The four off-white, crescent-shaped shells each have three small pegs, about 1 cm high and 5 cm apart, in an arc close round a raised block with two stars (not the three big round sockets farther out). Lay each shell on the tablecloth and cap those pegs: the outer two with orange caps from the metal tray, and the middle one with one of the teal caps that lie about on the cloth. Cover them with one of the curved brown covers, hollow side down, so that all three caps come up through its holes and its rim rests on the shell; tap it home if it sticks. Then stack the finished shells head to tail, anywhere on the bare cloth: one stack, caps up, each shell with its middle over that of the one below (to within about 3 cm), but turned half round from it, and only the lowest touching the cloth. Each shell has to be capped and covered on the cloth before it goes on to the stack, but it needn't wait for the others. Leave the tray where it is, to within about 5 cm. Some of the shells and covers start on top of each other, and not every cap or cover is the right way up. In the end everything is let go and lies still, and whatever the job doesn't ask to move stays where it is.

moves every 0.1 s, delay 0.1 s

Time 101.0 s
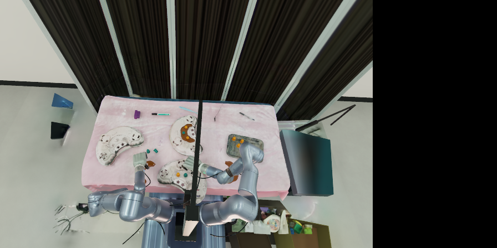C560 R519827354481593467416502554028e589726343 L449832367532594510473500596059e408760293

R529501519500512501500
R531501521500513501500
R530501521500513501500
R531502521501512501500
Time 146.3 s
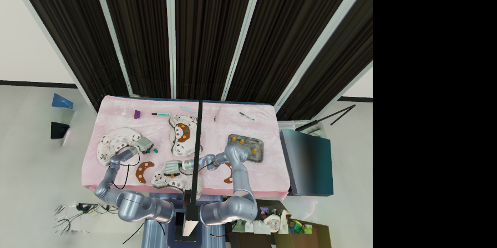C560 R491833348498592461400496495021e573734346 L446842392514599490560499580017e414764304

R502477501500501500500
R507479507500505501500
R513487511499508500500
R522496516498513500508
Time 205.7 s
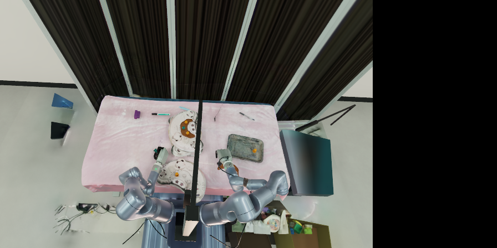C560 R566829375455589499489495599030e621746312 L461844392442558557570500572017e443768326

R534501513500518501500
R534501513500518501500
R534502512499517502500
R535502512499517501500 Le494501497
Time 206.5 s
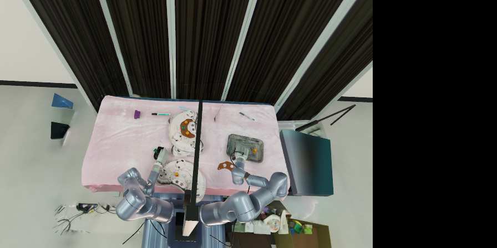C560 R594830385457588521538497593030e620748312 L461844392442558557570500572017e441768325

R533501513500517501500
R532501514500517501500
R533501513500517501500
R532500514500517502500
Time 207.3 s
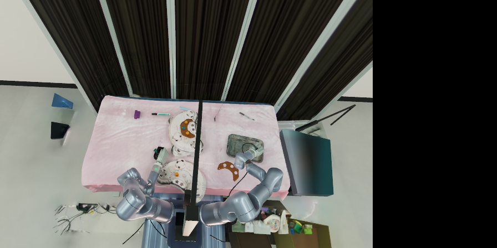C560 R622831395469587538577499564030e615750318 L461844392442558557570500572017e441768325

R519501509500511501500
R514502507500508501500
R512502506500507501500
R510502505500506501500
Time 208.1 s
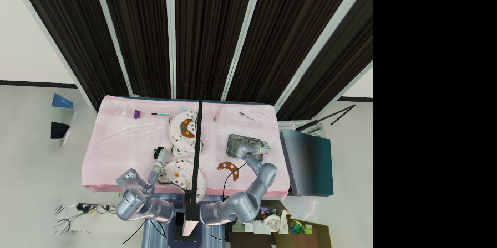C560 R634832399477587544589500546030e609751324 L461844392442558557570500572016e439769324

R499507502
R500506502500501500500
R499504501
Le496500497
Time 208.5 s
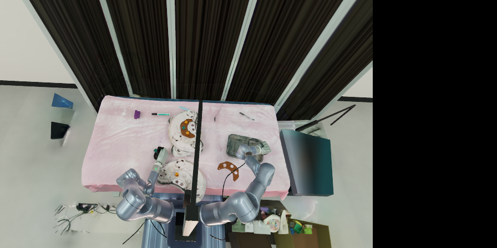C560 R635835399477587544589501545030e607753325 L461844392442558557570500572016e439769324

Le496500497
hold
hold
hold
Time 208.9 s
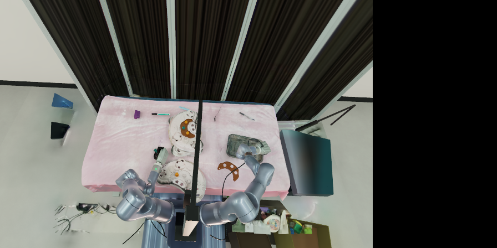C560 R634835400477587544589501545030e607753325 L461844392442558557570500572016e438768324

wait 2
R500505500 L500486500
R500510500 L500471500
R500513500 L505467499496501495500
R500513500 L509473495491501491500
R499508500500499499477 L512482493489502490500
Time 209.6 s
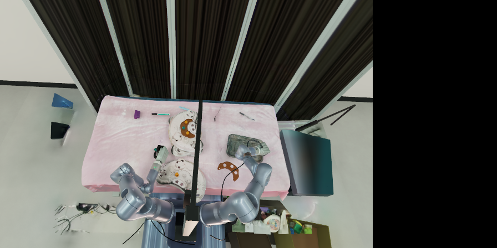C560 R635839400477587544589501545030e605755325 L462835390445564553570501571016e432760329

R499503501500499499477 L514489491488503489500
R500500501500500500492 L515493490487504488500
L515494490487504488500
L515494491487503489500
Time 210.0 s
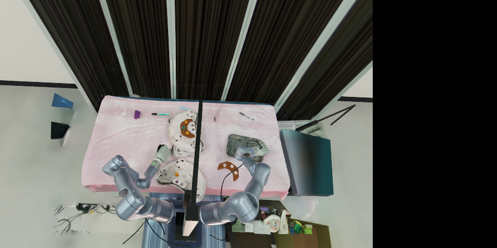C560 R634841400477587544589500545016e604756325 L468831385460582541574503568016e426747334

L516495490487503489500
L515495490488504489500
L515495490488504489500
L516494490488504489500
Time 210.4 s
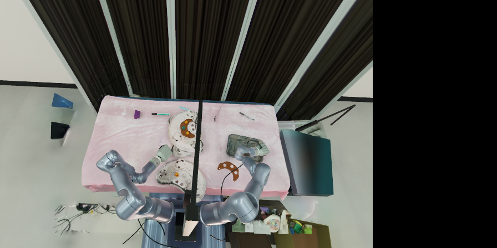C560 R634841400477587544589501545016e604756325 L474830380476594523577503564016e422737336

L518494489487504489500
L518495488487505489500
L518495488488505489500
L517495487488504490500
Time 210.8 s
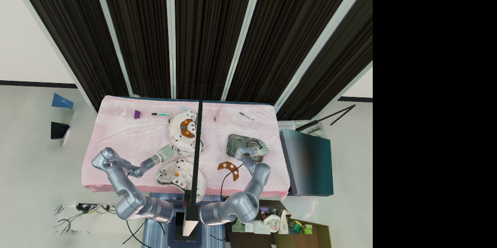C560 R634841400477587544589501545016e604756325 L482828374495600503580502560016e419729335

L519496486487504490500
L521495485488505490500
L520495484488505490500
L523495482488505490500
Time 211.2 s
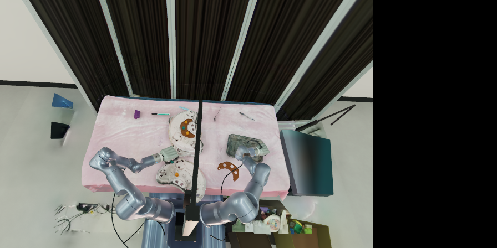C560 R634841400477587544589501545016e604756325 L490827367511598481582501557016e418727335

L524496482489505492500
L527496480489505492500
L527496480489505492500
L527495480490505492500
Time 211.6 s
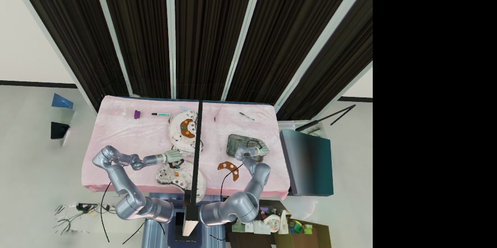C560 R634841400477587544589501545016e604756325 L500825359523590462585501553016e421727337

L524496482492505493500
L517497487494503495500
L514501490495503496500
L512504491496502496500
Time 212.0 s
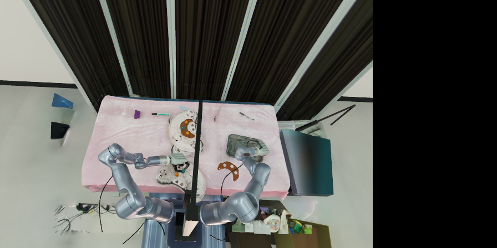C560 R634841400477587544589501545016e604756325 L507824352528582450587501550016e427729340

L509504492498502498500
L505506496
L503508499
L502507498
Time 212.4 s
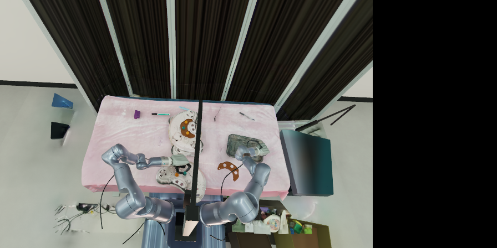C560 R634841400477587544589501545016e604756325 L510826350529580447587501549016e429732341

L502506498
L501507499
L502507499499501499500
L502505499
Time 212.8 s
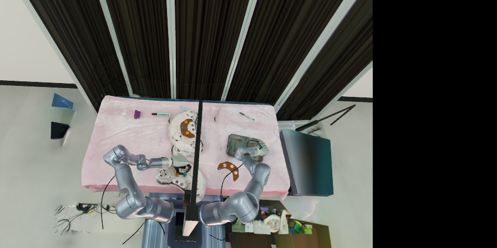C560 R634841400477587544589501545016e604756325 L510829350529579446587501549016e430734341

L502502499
L502500498
L501499499
L502499499
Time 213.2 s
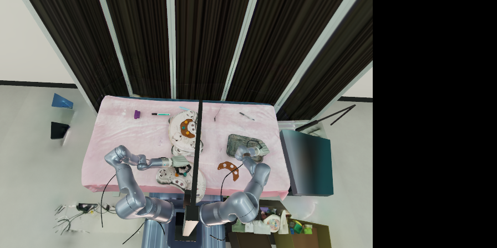C560 R634841400477587544589501545016e604756325 L510830350529579446588501548016e431735341

L502499499
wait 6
L498500501
L495500503
L495502504
L497503503
L499504501
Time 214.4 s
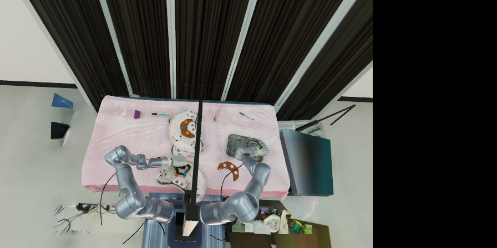C560 R634841400477587544589501545016e604756325 L510831351529579446588500548016e432736342

L499505500
L499505500
L498506500
L498504500
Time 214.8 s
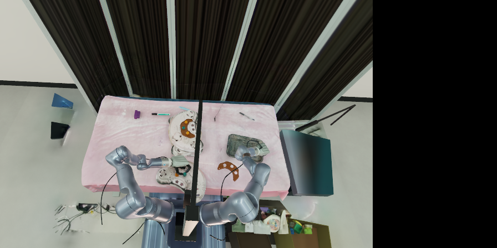C560 R634841400477587544589501545016e604756325 L510832351529579446588500547016e432737342

L498503500
L498503500
L498503500
L498503500
L498503500
L498503500
L498503500
L498503500
L498503500
L498503500
L498503500
L498503500
R499490500 L498503500
R497481499500499500500 L498503500
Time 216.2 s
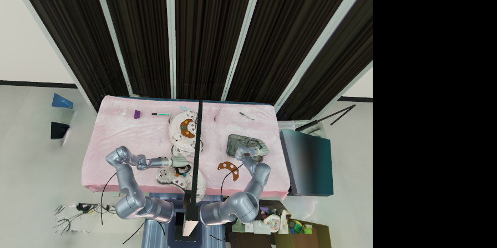C560 R634840400477587544589501545016e605755325 L510832351530579446588499547016e432737341

R492484494501495500500 L498503500
R485492489500492500500 L498503500
R478497485499488499500 L498503500
R473497484500486499500 L498503500
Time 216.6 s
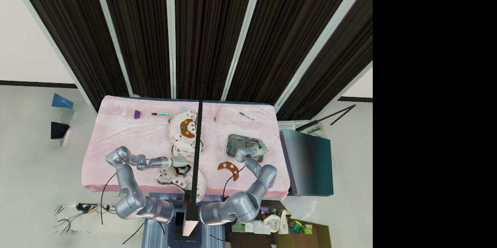C560 R628835397473586542585501553016e611752321 L510832351530579446588499547016e432737341

R472498482500485499500 L498501500
R472498482500485500500 L498499500
R472498482500485500500 L498499500
R472498482500486499500 L498500501
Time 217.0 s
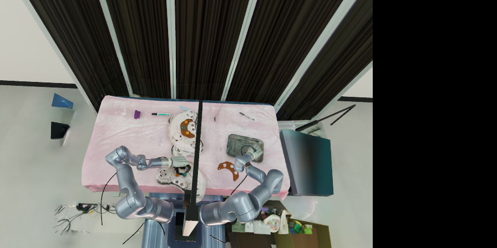C560 R616834391464586536571500570016e616751315 L510832350529579446588500547016e432737341

R471498482500486499500 L498502502
R470498483500485500500 L499503502
R471498483500485500500 L499502501500499500518
R471498483500485500500 L499501500500500500518
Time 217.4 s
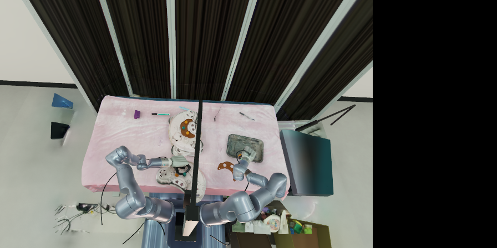C560 R603832385458586528555500583016e620750311 L510832351529579446588500547017e432737341

R470498482499485500500 L497492501500499500509
R470498482499485500500 L495483501
R470498483500485500500 L484483505503498503500
R471498483500485500500 L474488508505497505500
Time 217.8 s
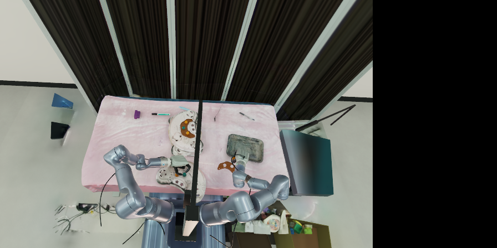C560 R591831378453586518536500593016e622749308 L508828350529580447588499548024e430733341

R470498482500485500500 L467491508505496505500
R470498482500485500500 L465491508506496505500
R470498482500485500500e500496503 L464491507506496505500
R470498483500486500500e499496505 L464491507505495505500
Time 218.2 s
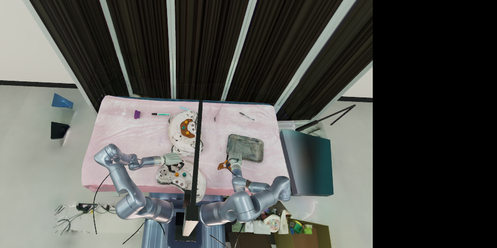C560 R578830371450586507515500599016e623748307 L496824353525586455586501551024e422725338

R469498484500485500500 L464491507505495505500
R468498483500485500500 L465491507506496505500
R469498483500485500500 L465491507506496505500
R468497483500485500500 L465491507506496505500
